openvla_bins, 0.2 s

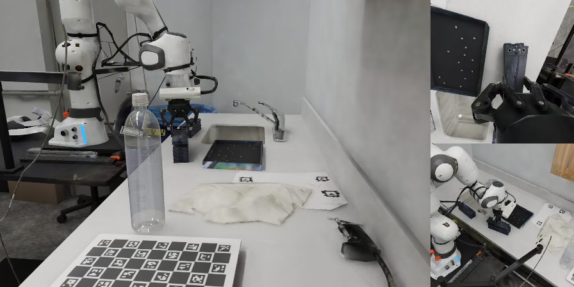R -126 -33 1231, 0 96 29, -100 2 -7, 54. Camera 387, -1 -96 -28

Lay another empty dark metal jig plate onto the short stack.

128 129 128 128 128 128 40
